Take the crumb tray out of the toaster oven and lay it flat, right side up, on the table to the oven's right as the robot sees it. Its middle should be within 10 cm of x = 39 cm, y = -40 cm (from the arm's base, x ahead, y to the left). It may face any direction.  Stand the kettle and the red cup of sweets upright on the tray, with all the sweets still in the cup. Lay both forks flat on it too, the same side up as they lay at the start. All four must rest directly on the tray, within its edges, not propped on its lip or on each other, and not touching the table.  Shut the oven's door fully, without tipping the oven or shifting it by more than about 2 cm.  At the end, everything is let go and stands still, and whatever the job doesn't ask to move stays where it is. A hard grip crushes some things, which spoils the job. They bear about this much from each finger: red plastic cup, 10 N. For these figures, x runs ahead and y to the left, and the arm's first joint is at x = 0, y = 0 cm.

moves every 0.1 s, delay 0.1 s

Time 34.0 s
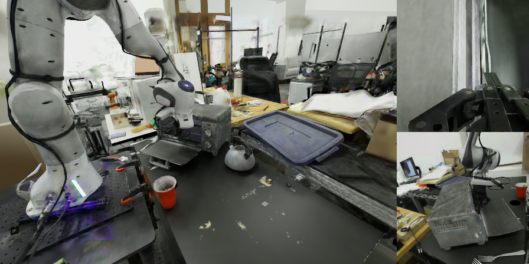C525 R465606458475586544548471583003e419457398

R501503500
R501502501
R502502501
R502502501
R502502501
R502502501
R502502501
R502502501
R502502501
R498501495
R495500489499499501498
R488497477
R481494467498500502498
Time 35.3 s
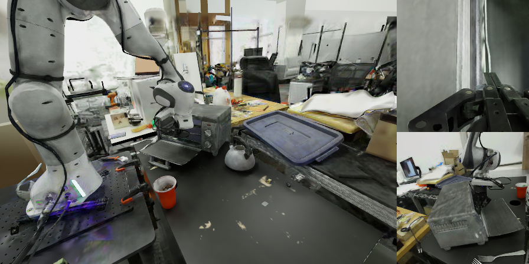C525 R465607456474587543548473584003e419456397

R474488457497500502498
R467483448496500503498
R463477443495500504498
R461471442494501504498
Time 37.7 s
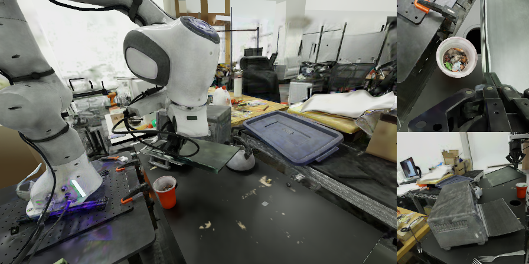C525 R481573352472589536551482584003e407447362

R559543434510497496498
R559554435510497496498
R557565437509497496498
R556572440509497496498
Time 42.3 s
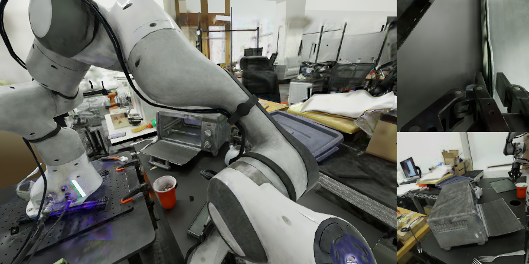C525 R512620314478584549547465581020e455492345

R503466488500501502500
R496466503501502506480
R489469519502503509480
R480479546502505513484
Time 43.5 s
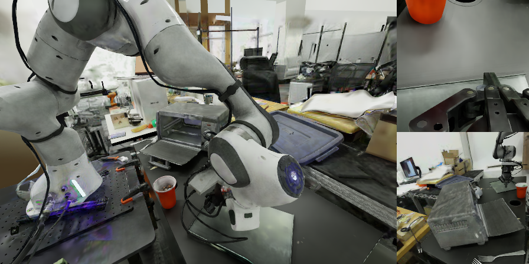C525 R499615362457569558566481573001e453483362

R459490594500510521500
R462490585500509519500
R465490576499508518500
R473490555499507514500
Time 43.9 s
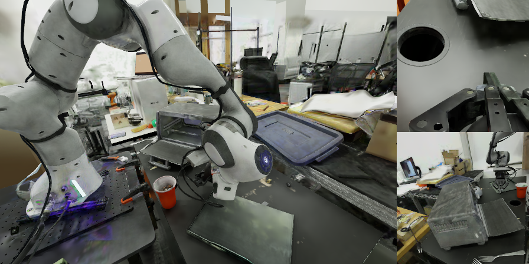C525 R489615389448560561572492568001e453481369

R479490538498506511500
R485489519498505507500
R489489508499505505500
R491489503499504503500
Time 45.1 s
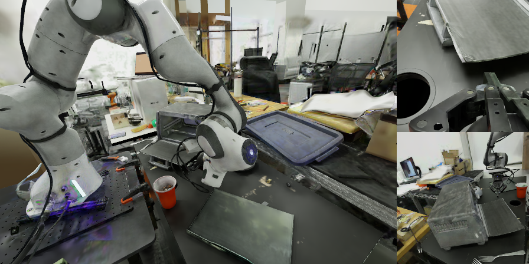C525 R484612399447555564577500564001e451478373

R501503500
R501503500
R502503500
R502503500
R502503500
R502503500
R502503500
R502503500
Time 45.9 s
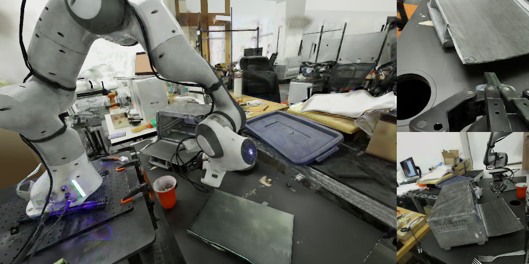C525 R484612399447556564577500564001e450478373

R501503499
R501502499
R501502499
R501502500
R502501500
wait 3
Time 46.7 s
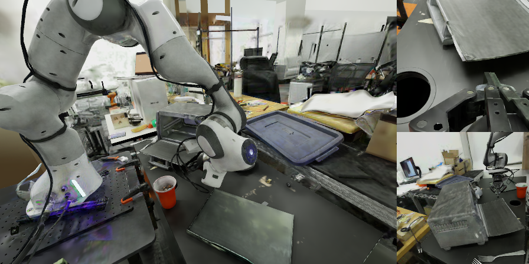C525 R484613399447556563576500564001e451478373

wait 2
R496505504
R494512507
R489521513
R485528517
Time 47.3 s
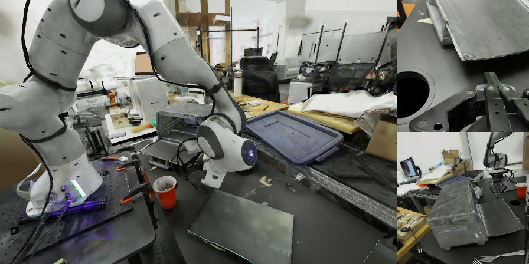C525 R483616400446556563577501564001e452480374

R482524521
R479517522
R480507519
R482498516
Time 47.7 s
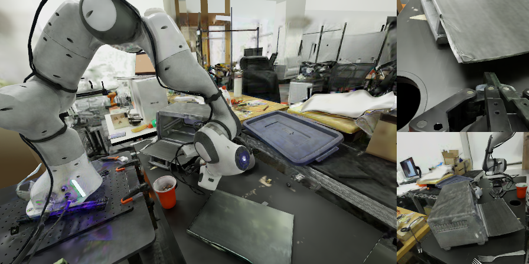C525 R479622406445555563577502564001e453482376

R487484510499502497500
R491471506498505496500
R495455506497508495500
R496443507496511495500
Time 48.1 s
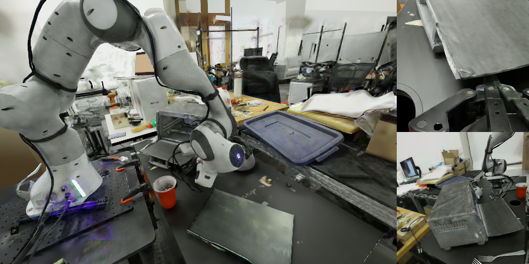C525 R479617409449557565579501561001e449477377

R498437511495514495500
R498435515494516496500
R499438520494516496500
R499442524494517497500
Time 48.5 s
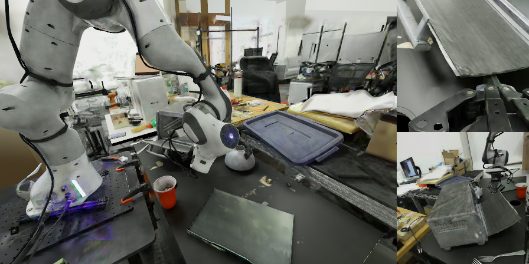C525 R482604412460561568586500551001e440466376

R500450526494517497500
R501456527494517498500
R501463527494516498500
R502469526495515499500
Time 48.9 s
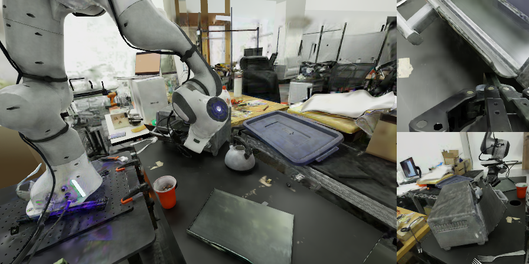C525 R487591421473566570593500536001e428457377

R501474524495514499500
R501478521495514499500
R494476506496511499500
R486472493497509500500
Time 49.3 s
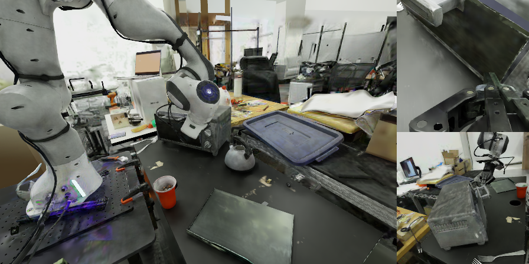C525 R490585428482568571597500524001e420452377

R475466478497506499500
R466461468498503499500
R455463477496499496526
R447466492495496495526
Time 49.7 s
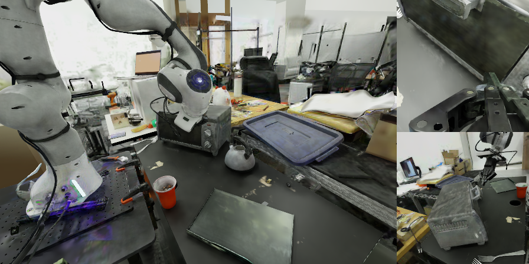C525 R487577424486569571598499521004e410447374

R434468516493492492522
R425471534490489490513
R419473548487488488500
R417474553485488488500
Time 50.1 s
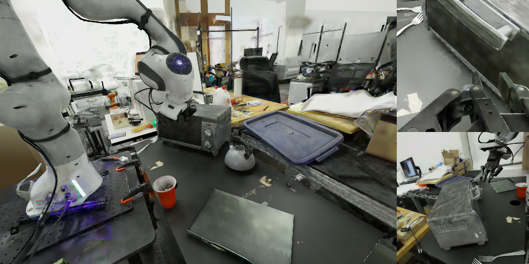C525 R470568434484573566595494530026e392443370

R423476555482490489500
R430478555480493491500
R440486558478496492500
R448495561477498493500
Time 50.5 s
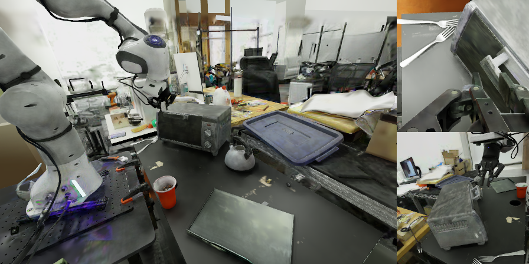C525 R445560458484586548591494542026e375443369

R453511562478497494500
R456522566480497495500
R462533561483496496500
R467540557485495498500
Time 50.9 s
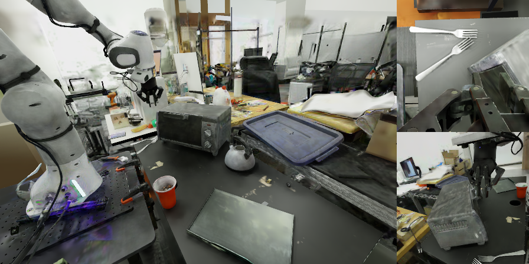C525 R430562475488594531589496546026e375443374

R478536543490496499500
R487529532493497500500
R498519519496498500500
R504510509
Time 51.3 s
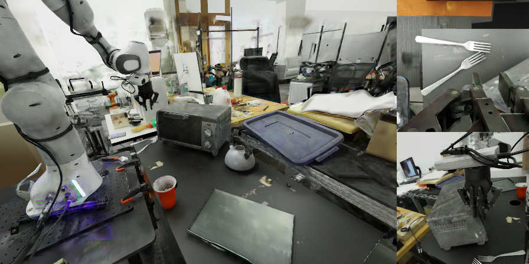C525 R422571486487597522587501549026e385444383

R506505504
R506502501
R505501499
R504501498
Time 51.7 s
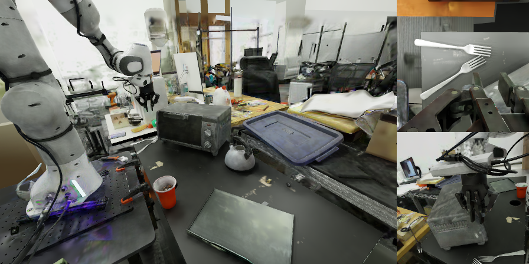C525 R423572487486597521587502549026e388444385

R503502498
R502502499
R501501499
hold
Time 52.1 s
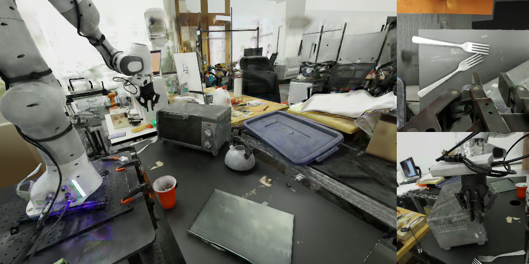C525 R424572487488597521587501550026e388444385

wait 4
R499501497501496499500
R498501495501491497500
R495501489502477494500
R493501484502465491500
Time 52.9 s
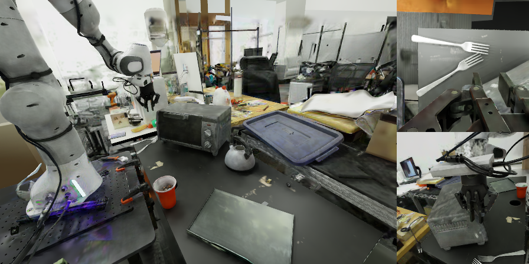C525 R423573487488597520583499556026e388444385

R490499478503451487500
R488497473503442485500
R488495470503437483500
R489493469503434483500
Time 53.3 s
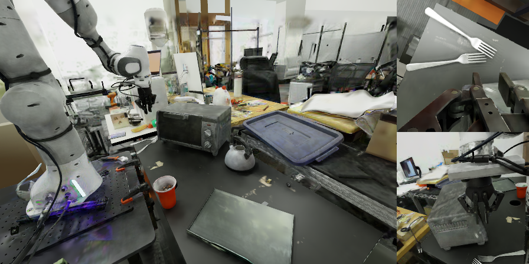C525 R420574481489598517536488593026e384444383

R490493470502433483500
R490493471501432484500
R491493474500431485500
R491494476500430486500
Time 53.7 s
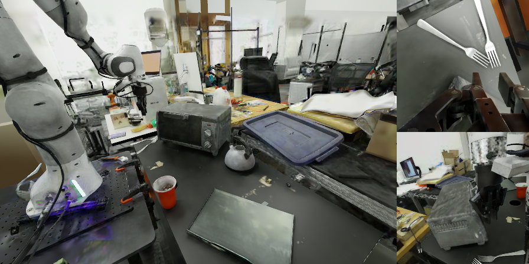C525 R417574476494599513475486596026e380443379

R492494478499430487500
R492494479498430488500
R493494482497430489500
R493493483496429490500
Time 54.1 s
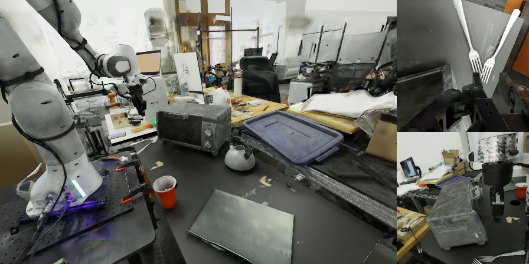C525 R415574472500600510413495549026e378443376

R493493485495429491500
R493493485494429491500
R493494486493429492500
R493494486493429493500
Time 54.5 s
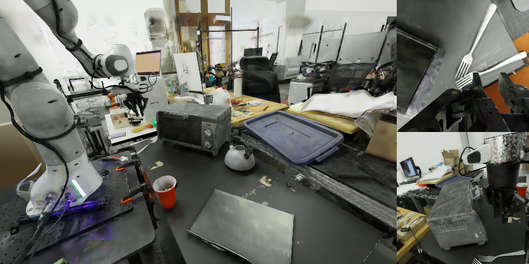C525 R413574470504600506401504489026e378443375

R494496487492429494500
R494498488492429495500
R495503490491430496500
R495508493490430496500
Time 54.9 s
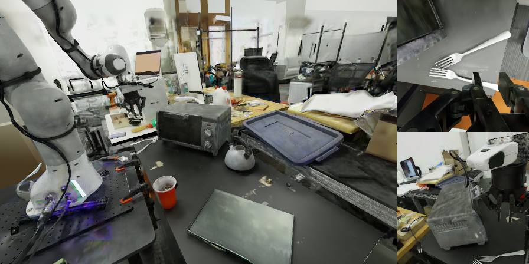C525 R411575469509600502440507421026e379443375

R496516496489431497500
R496522499488431498500
R497529504488432500500
R498534509488433501500
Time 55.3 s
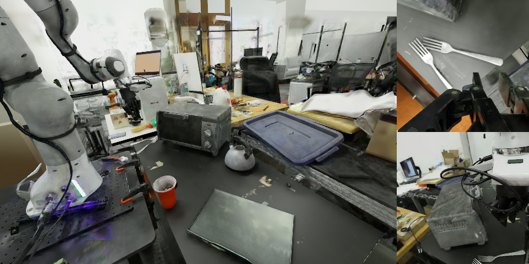C525 R410580467513599497496498400026e382443379

R500539514488435502500
R500543518487437502500
R501545520487439503500
R501547521487441504500
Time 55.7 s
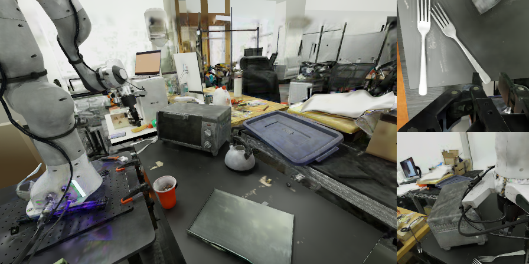C525 R409591469517598494557485419026e389446390

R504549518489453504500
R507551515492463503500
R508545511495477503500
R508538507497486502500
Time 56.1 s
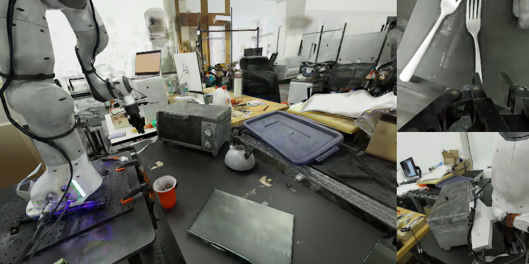C525 R410605472517598492584481450026e398451402

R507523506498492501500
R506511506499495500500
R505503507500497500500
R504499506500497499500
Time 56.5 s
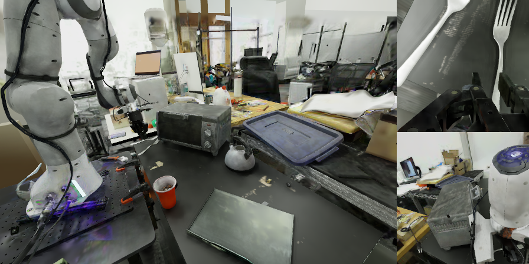C525 R410612473516598491587482454026e402455408

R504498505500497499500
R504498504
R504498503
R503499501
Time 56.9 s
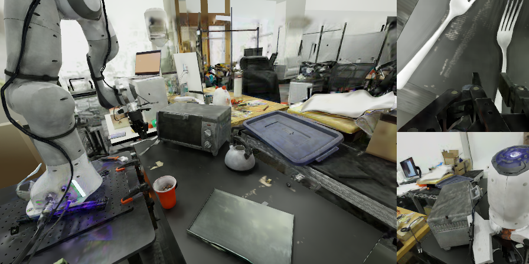C525 R411611474517598492587481455026e402455409

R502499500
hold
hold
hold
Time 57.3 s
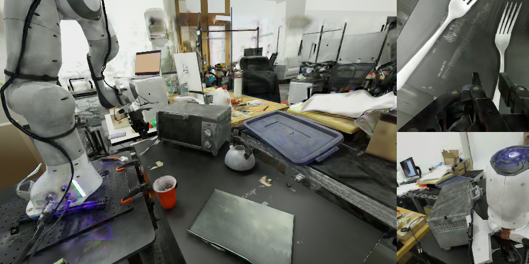C525 R412611474517598492588481456026e402455409

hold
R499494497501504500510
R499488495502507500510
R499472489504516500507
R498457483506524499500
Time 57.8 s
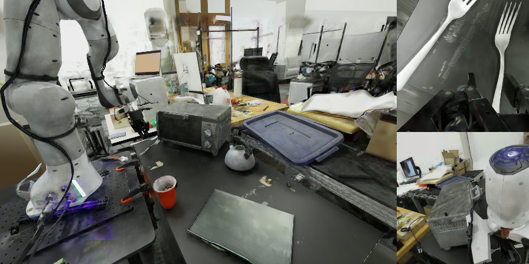C525 R412609474515598492584483449036e399453405

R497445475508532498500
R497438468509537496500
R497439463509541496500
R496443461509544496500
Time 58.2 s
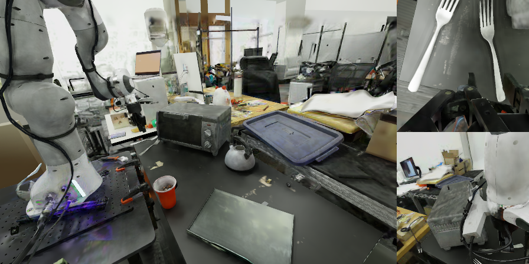C525 R411596472513599496566488426036e393448395

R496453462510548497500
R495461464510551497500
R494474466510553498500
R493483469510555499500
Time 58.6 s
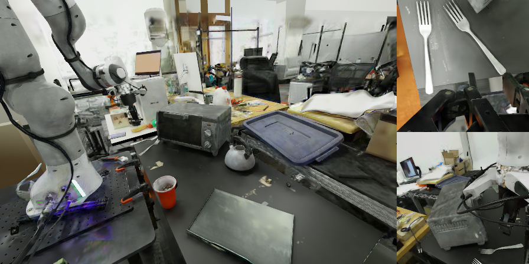C525 R409583466513599501524497403036e383443379

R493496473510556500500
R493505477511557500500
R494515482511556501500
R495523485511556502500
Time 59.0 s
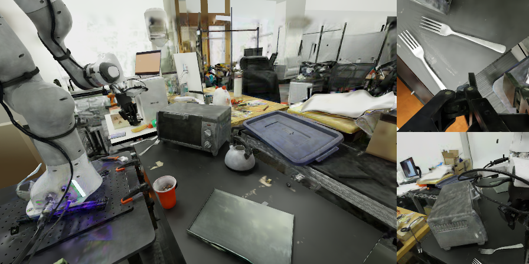C525 R406583461512599504470508405036e378443373

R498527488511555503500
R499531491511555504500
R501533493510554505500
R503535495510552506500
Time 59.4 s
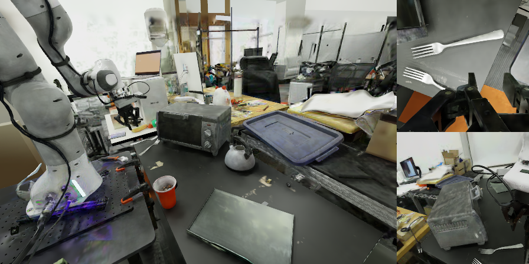C525 R406590459513599509426516435036e378443377

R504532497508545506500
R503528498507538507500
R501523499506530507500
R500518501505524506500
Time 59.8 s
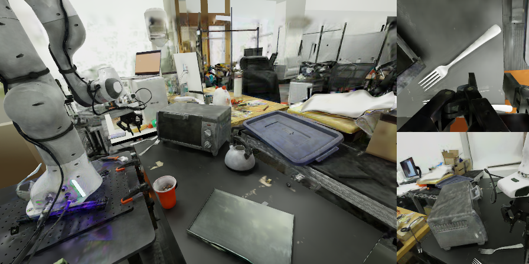C525 R408598458514598512405516472036e387444385

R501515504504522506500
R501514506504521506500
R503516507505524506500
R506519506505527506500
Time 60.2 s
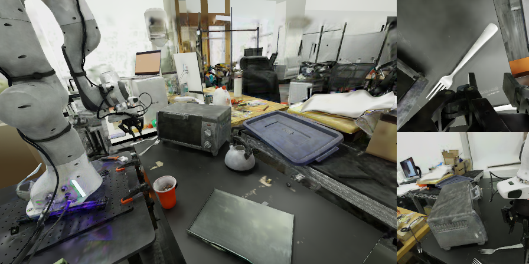C525 R409601459513598514402514489036e396446388

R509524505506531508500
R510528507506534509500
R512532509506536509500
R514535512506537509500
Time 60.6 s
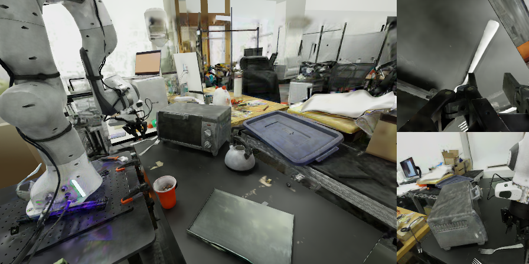C525 R414607459511598517403507525036e410451394

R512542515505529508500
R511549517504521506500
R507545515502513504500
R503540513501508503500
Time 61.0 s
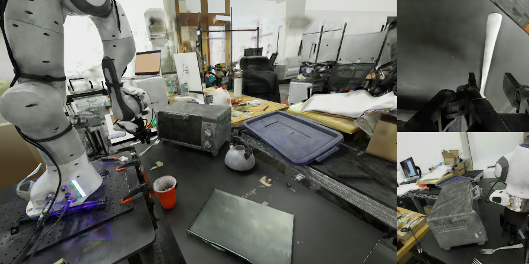C525 R417617462510598518409502542036e420458399

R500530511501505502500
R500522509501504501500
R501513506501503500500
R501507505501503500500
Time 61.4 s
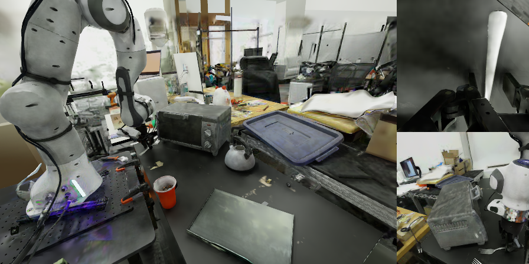C525 R417624464508598517410500544036e428465403

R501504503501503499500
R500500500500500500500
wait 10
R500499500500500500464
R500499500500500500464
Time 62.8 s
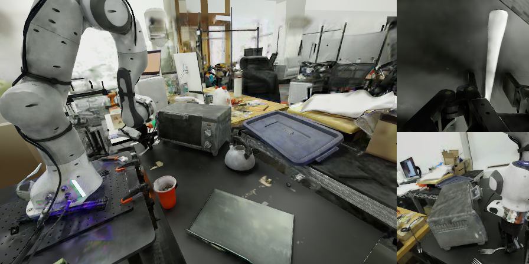C525 R417624464508598518410500544033e428465404

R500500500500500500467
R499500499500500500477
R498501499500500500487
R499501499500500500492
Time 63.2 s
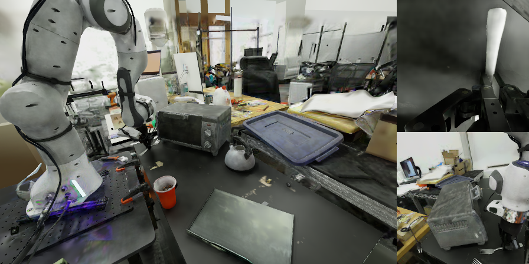C525 R418624464509598518410500544009e428465404

R499501499500500500492
R499501499500500500492
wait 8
R499493499
R499485499
R502477497496493497492
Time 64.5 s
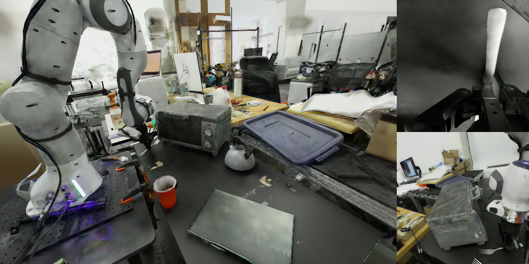C525 R417624464508598517410500543009e427464403

R505469494493485493492
R510462492490476488492
R514458488488470484492
R516455476486466483492
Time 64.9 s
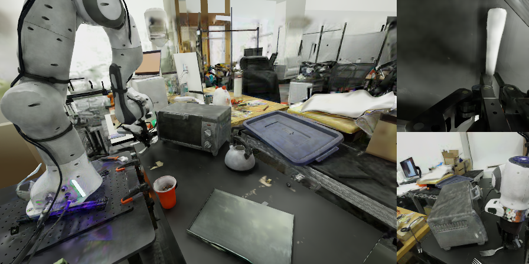C525 R418618463512599510403510520009e419459401

R515454466484464485492
R521457446485467489492
R529461430487470492492
R549470417490478496492
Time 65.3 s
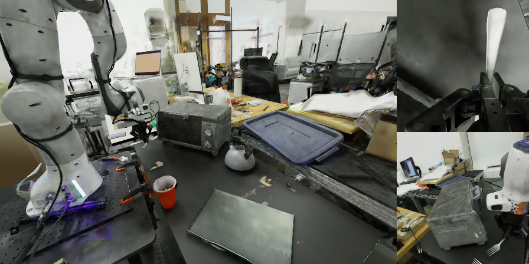C525 R421610454518598502402518488009e410451394

R563478412493485499492
R573486415496492501492
R577491420498496502492
R578494425499498504492
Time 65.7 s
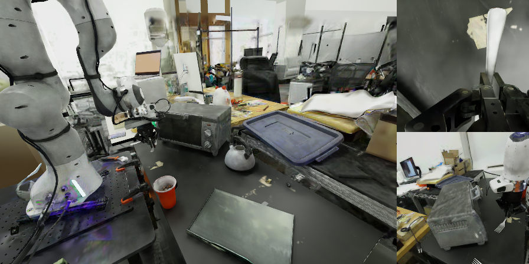C525 R441606428517598496405516475009e404446383

R577496429499499505492
R578495432499500506492
R580494434499500506492
R581493434498500507492
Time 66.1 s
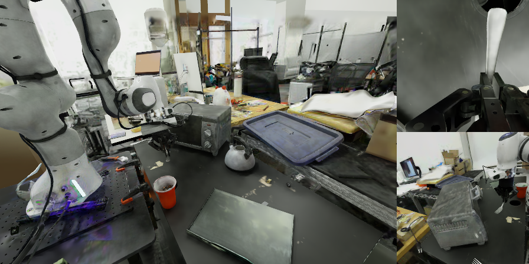C525 R464605406511599493403509476009e408447376

R580493432498501509492
R576497428502502509492
R572501424506503508492
R565507418511504506492
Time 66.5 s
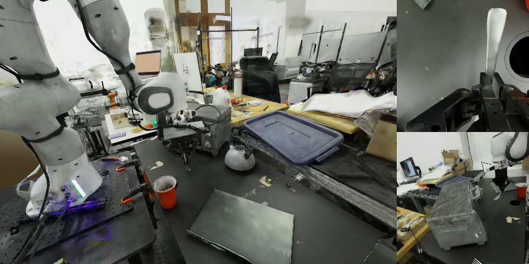C525 R488603381503600494402501479009e416450368

R561511415514506505492
R556515414516507504492
R554516416518507503492
R548520431518506502492
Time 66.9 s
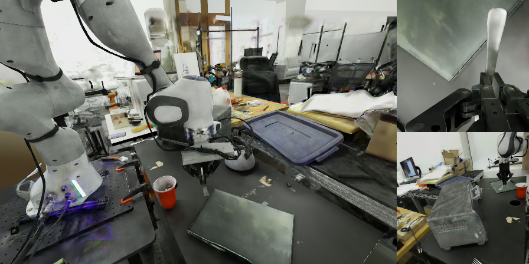C525 R502607352498600506401499487009e426456356

R544523444517505501492
R535531467514503500492
R527536485511502500492
R520531500508501499492
